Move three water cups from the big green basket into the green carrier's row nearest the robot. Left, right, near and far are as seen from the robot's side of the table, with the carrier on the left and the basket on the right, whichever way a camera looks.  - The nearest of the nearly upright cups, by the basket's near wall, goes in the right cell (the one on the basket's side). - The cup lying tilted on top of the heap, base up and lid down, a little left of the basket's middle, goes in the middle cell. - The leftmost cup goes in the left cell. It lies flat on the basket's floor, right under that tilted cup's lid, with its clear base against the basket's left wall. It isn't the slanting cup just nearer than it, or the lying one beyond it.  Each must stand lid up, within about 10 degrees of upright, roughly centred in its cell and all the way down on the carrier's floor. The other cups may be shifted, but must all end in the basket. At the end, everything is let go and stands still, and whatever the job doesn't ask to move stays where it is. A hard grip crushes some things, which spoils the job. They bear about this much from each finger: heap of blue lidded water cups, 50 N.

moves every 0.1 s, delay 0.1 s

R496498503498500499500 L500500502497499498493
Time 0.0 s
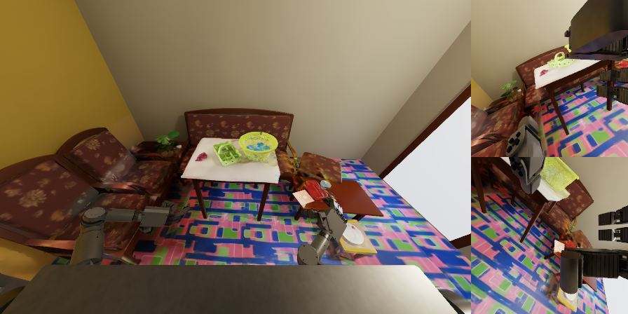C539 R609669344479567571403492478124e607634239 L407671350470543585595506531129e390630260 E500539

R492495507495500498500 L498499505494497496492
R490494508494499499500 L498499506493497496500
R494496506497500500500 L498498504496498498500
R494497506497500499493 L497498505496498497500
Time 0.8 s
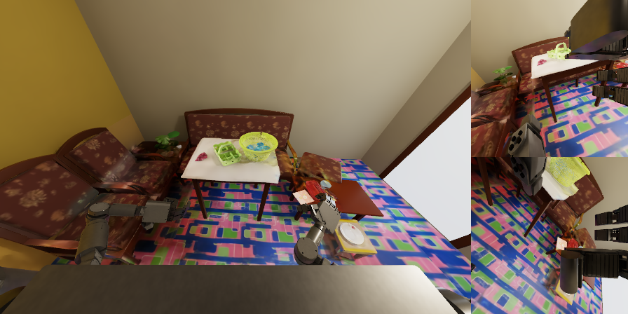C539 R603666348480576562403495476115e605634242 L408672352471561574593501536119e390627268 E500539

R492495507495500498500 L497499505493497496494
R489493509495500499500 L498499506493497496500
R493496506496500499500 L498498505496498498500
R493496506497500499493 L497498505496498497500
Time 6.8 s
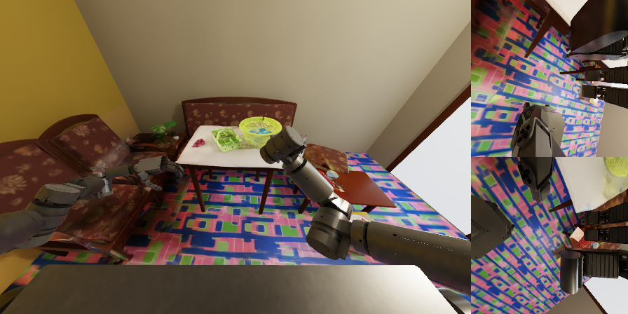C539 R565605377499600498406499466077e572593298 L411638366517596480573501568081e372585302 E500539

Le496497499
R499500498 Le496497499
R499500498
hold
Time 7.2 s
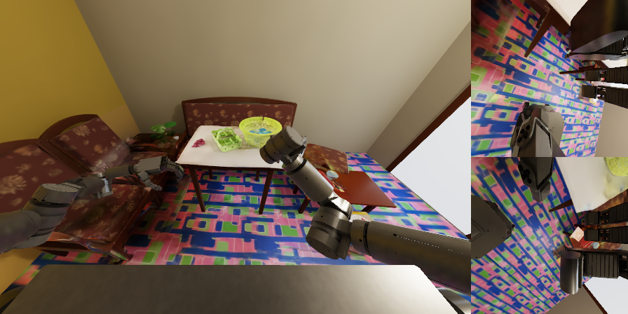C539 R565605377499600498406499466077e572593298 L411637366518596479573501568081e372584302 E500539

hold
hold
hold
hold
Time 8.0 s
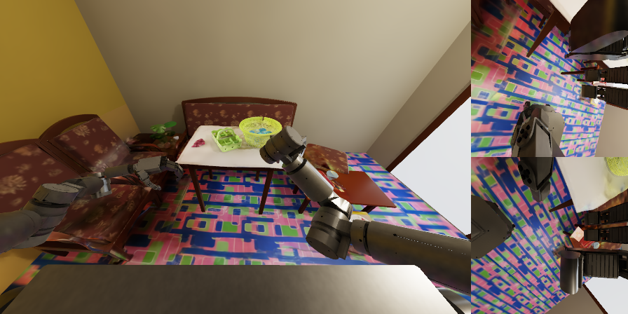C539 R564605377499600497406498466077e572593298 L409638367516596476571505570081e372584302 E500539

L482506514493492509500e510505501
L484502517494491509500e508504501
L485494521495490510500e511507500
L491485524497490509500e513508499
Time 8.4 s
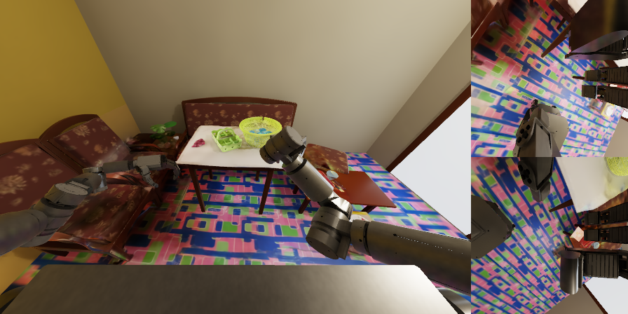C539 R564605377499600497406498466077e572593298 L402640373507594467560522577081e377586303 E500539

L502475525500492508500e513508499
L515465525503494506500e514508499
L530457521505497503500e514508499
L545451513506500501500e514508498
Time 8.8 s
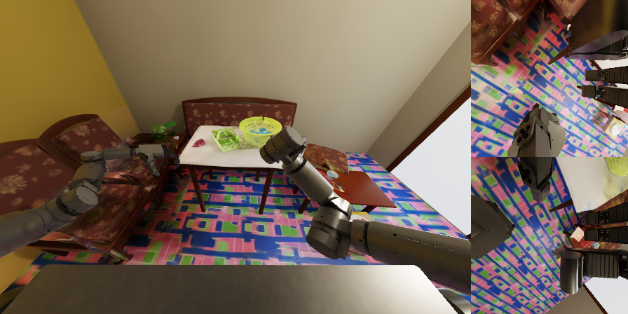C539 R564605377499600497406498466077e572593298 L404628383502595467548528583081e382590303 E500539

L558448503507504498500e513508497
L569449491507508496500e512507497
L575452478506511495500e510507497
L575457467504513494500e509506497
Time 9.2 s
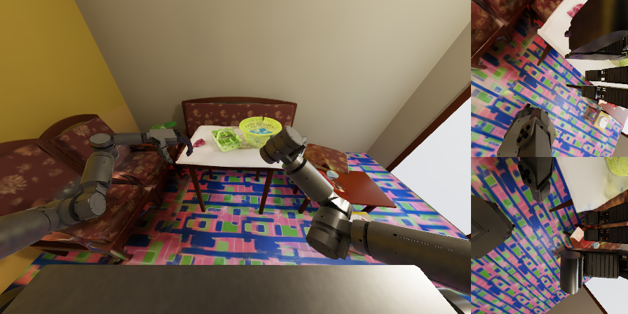C539 R564605377499600497406498466077e572593298 L430605382503597476554519582081e387593301 E500539

L570464459502514494500e508505497
L561471456501514494500e507505497
L548478459500512495500e505504497
L534485467500509496500e503503498
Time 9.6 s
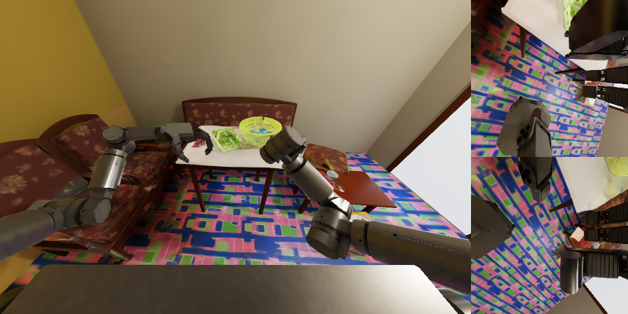C539 R564605377499600497406498466077e572593298 L458591365508597476570512570081e391595300 E500539

L519492480500505498500e502502499
L507497492e501500500
hold
hold
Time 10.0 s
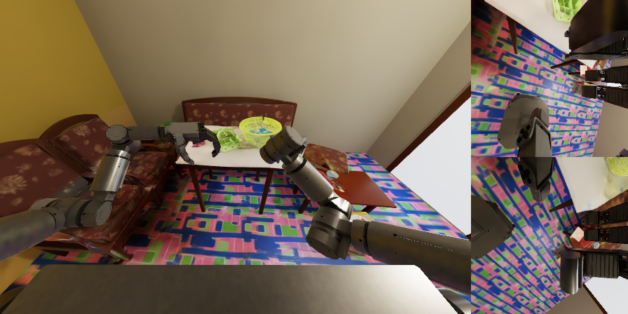C539 R564605377499600497406498466077e572593298 L465587358509597476575509565081e391595300 E500539

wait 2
B504497502
B509495505
B513493507
B516491508
B517490508
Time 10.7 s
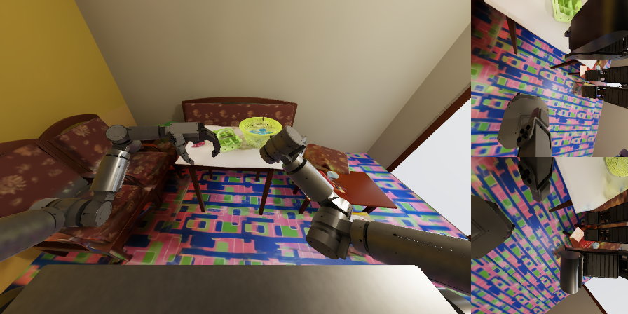C539 R565605378499600497406498466077e573593298 L465587359509597476575509565081e391596300 E500539

B518490509
B518490509
B518490509
B518490509
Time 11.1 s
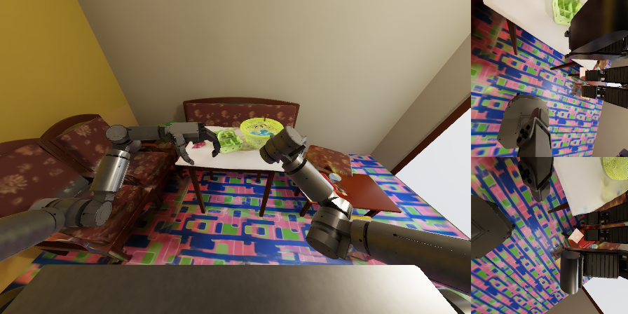C539 R566605374499600497406498467077e573593295 L466587356509597476576509564081e392596298 E500539

B518490509
B518490509
B518490509
B518490509
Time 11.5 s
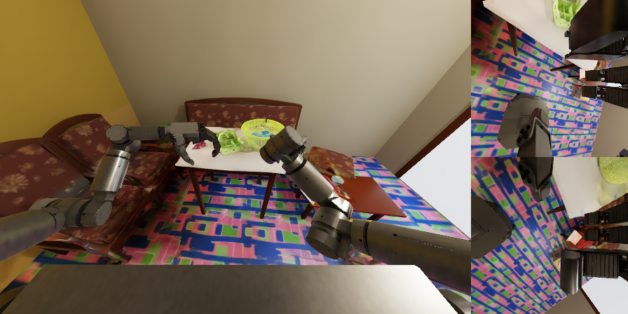C540 R563602376499600497406498467077e570590297 L463584359509597476576509564081e389593301 E500539

B518490509
B517490509
B517490509
B517490509
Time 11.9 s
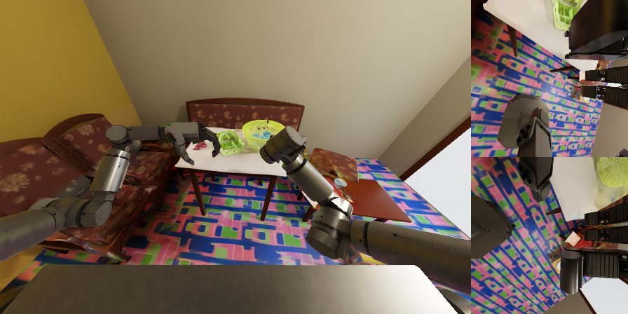C539 R564605378499600497406498466077e571593299 L464588359509597476575509565081e390596301 E500539

B518490509
B518490509
B518490509
B518490509
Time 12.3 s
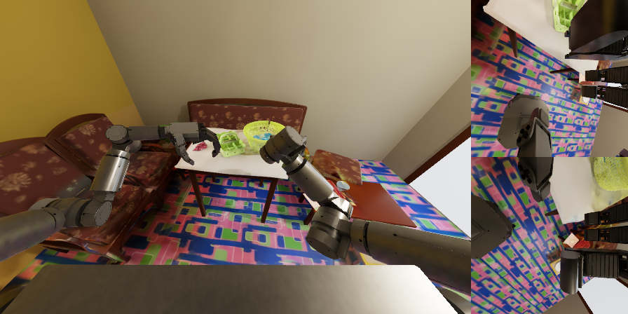C539 R565602379499600497406498465077e573590300 L465585360509597476575509566081e392593300 E500539

B518490509
B518490509
B518490509
B518490509
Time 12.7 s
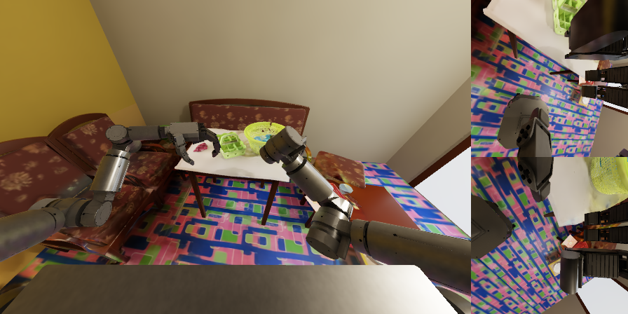C539 R564604379499600497406498465077e572592299 L464586359509597476575509566081e391595300 E500539

B517490509
B517490509
B517490509
B518490509
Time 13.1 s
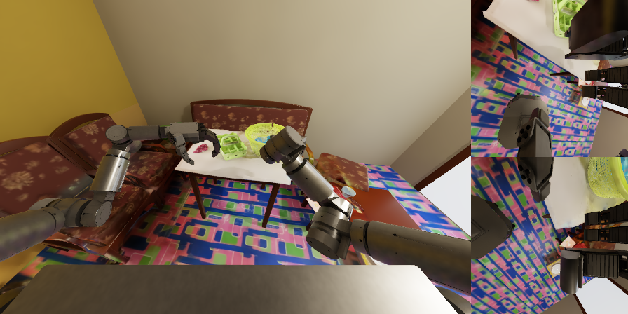C539 R564606378499600497406498465077e572594299 L465589358509597476575509566081e391597299 E500539

B518490509
B518490509
B518490509
B518490509
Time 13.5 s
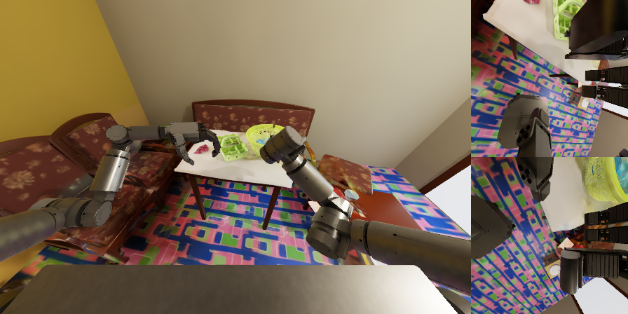C540 R564606378499600497406498467077e571594298 L464588360509597476576509565081e390596302 E500539

B518490509
B518490509
B517490509
B517490509
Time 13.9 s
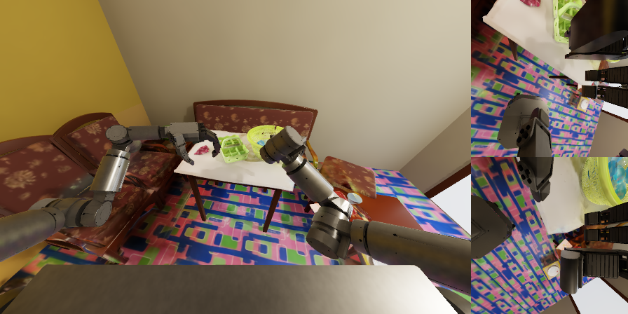C540 R563607376499600497406498466077e570595297 L463589357509597476575509565081e389597299 E500539

B517490509
B518490509
B518490509
B518490509
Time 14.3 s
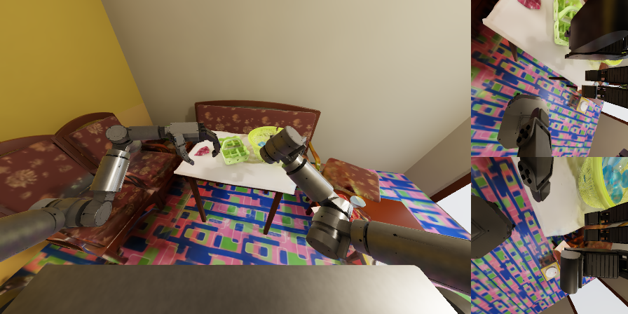C539 R564603379499600497406498466077e572591300 L464585360509597476575509566081e391594301 E500539

B518490509
B517490509
B517490509
B517490509
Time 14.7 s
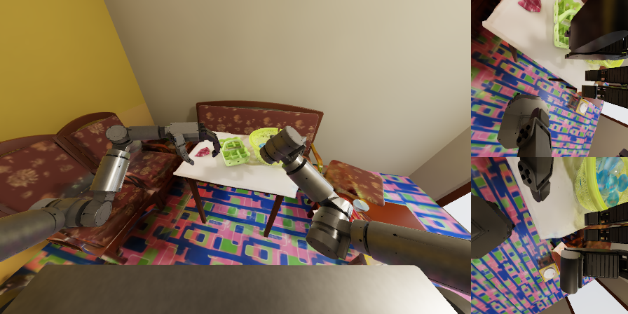C539 R563604378499600497406498466077e571592299 L464587359509597476575509565081e390595301 E500539

B518490510
B518490510
B518490509
B518490509
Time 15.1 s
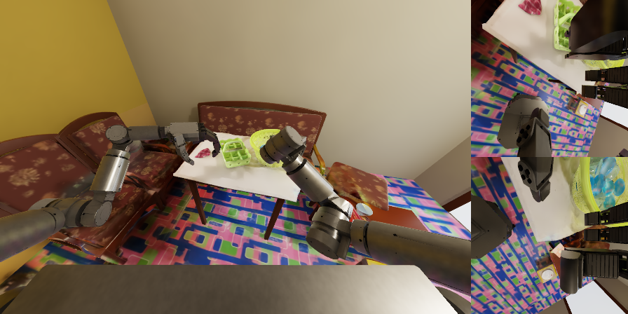C539 R564605377499600497406498467077e572593297 L465587358509597476576509565081e391595300 E500539

B517490509
B517490509
B517490509
B518490509
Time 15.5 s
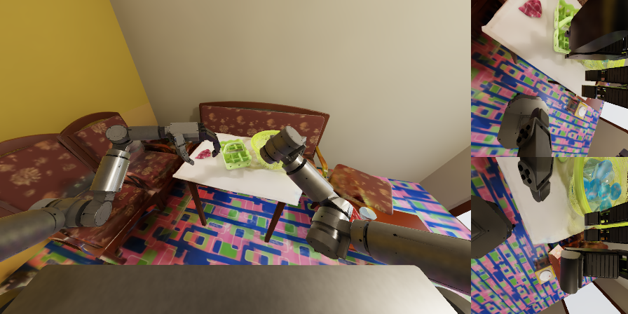C539 R565603381499600497406498466077e573591302 L466586362509597476575509565081e392594303 E500539

B518490509
B518490509
B518490509
B517490509
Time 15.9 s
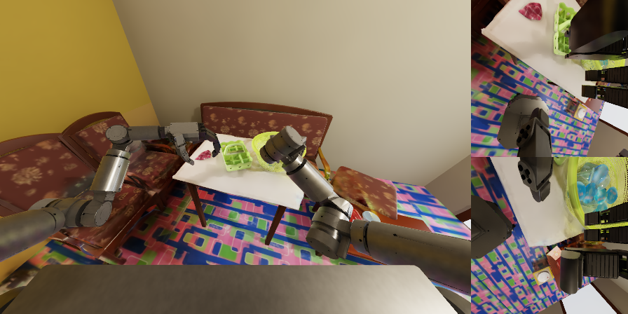C538 R563603381499600497406498465077e571591301 L464586361509597476575509566081e390594302 E500539

B517490509
B517490509
B517490509
B518490509
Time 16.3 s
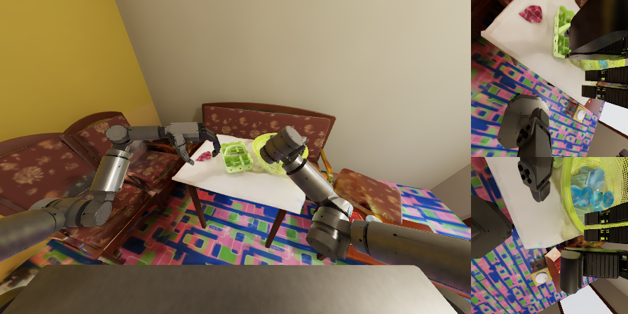C539 R565604376499600497406498466077e574592297 L466586357509597476575509565081e393594298 E500539

B518490509
B518490509
B518489509
B517489509
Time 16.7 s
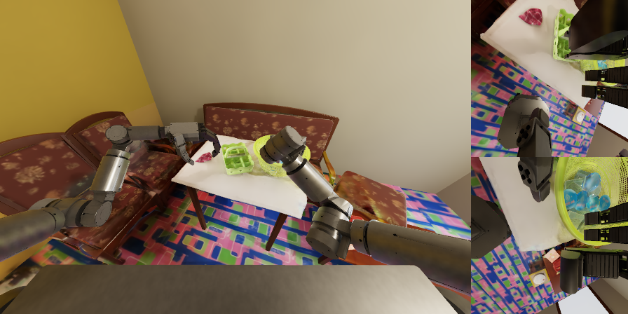C539 R565603379499600497406498465077e574591299 L466585359509597476574509566081e393593299 E500539

B517489509
B517490509
B517490509
B518490509
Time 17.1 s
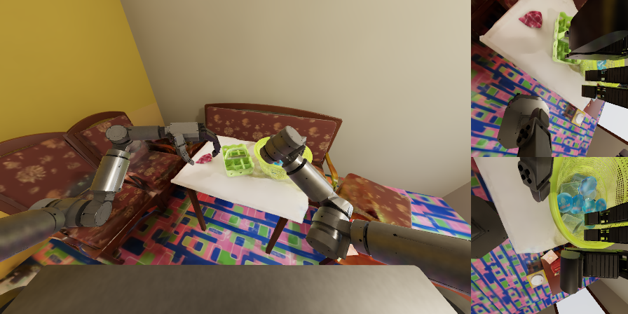C540 R566603376499600497406498465077e575591296 L467585356509597476575509566081e394593297 E500539

B518490509
B518490509
B518490509
B517490509
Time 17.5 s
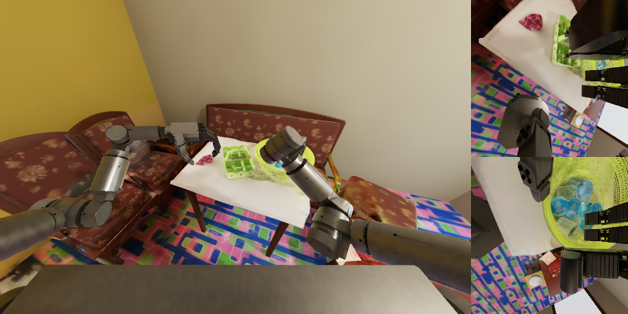C538 R563603380499600497406498465077e571591300 L463585360509597476575509566081e390594301 E500539

B517490509
B517490509
B517490509
B518490509
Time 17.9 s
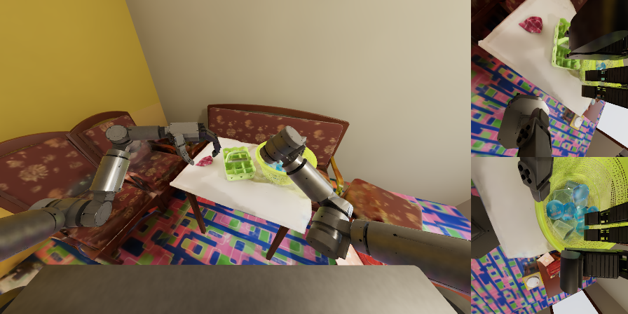C539 R568607379499600497406498466077e576595299 L469589360509597476575509565081e395597301 E500539

B518490509
B518489509
B517489509
B517489510
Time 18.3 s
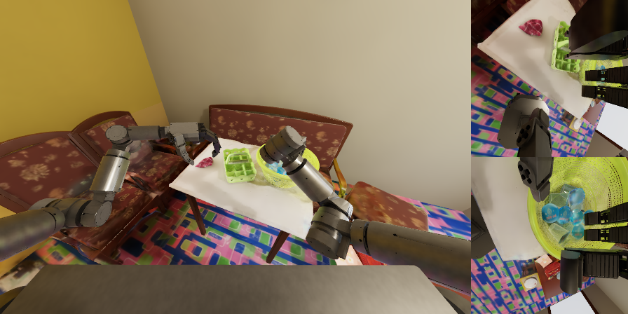C539 R564606382499600497406498465078e573594302 L465589362509597476575509566081e392597302 E500539

B517490509
B517490509
B518490509
B518490509
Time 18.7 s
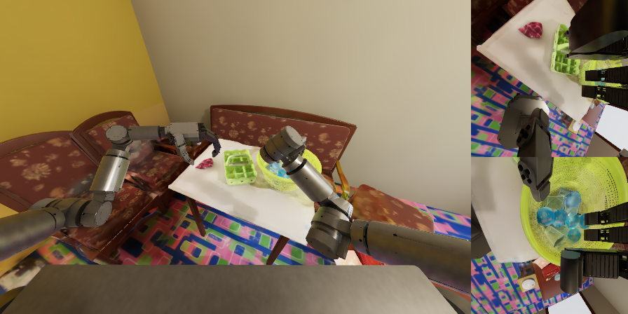C539 R566606379499600497406498466078e574594300 L466588360509597476575509565081e393597302 E500539

B518490509
B517490509
B517490509
B517490509
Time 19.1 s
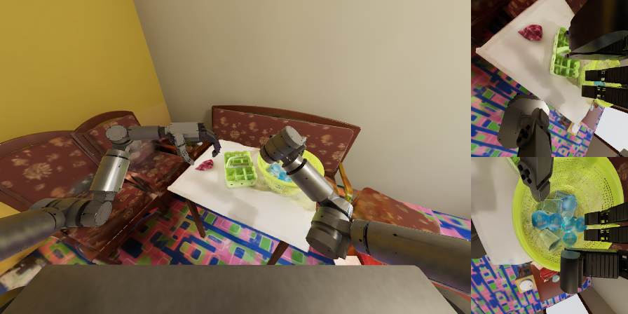C539 R563604379499600497406498466078e571592300 L464587360509597476575509565081e390595302 E500539

B517490509
B517490509
B517490509
B517489509
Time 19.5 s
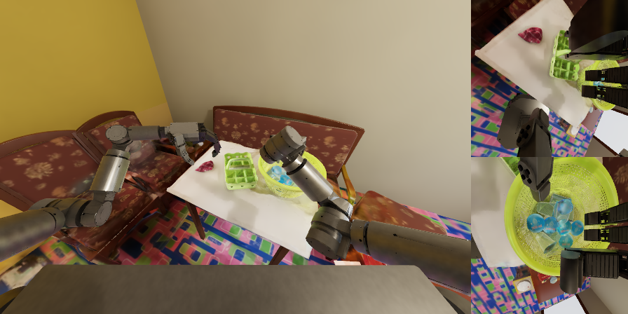C539 R561601379499600497406498466078e569589299 L462583360509597476575509565081e388591301 E500539

B518489510
B518489509
B518490509
B518490510
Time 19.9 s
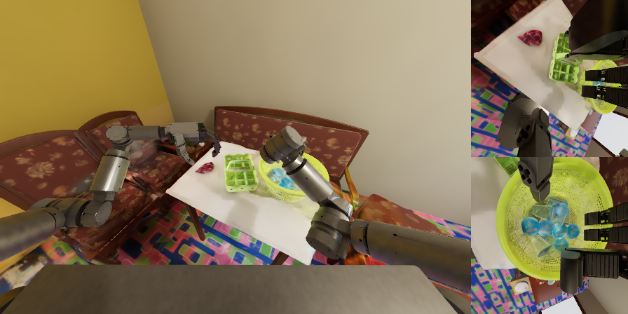C539 R563604379499600497406498465078e572592300 L464586359509597476575509566081e391595300 E500539

B517490509
B517490509
B517490509
B517490509
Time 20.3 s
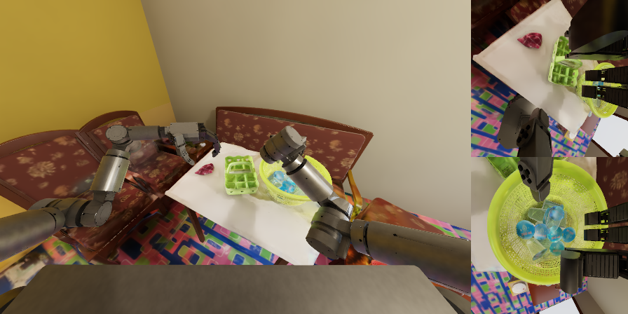C538 R563605382499600497406498466078e571593302 L464588363509597476575509565081e390596304 E500539

B513492507
B508494505
B504496503
hold
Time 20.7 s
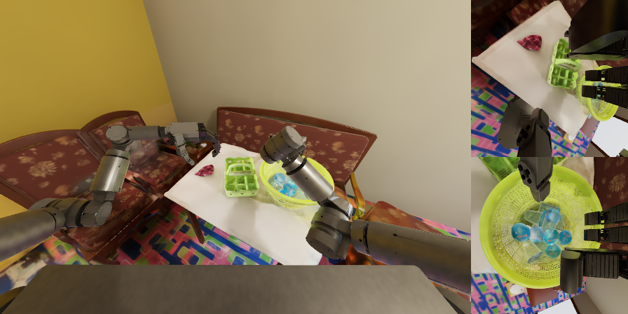C539 R562609377499600497406498465078e570597298 L463591358509597476575509566081e389599299 E500539

hold
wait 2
R501507500498500499500e500500500
R505525499494502497500e502501501
R511543495490504495500e503502501
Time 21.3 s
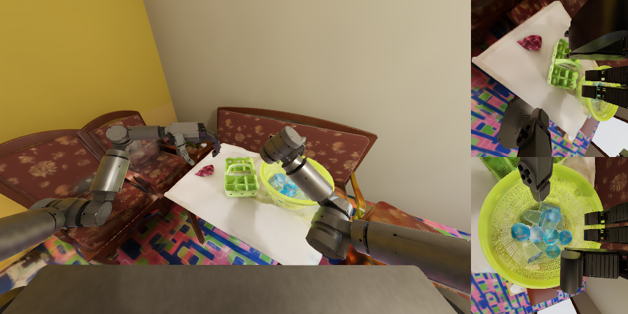C539 R562611377501600495406499466078e570597298 L463591358509597476575509566081e389599299 E500539

R516552491488505493500e504503500
R517548490489505494500e504502500
R513532492493504496500e503502500
R506513496497502498500e501501500
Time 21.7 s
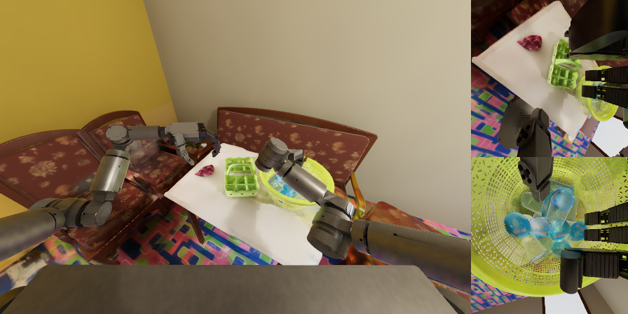C539 R568630374508598480404502472078e572597298 L463591358509597476575509566081e389599299 E500539

R501502499
hold
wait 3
R501507500500501501492
R501513500499502502492
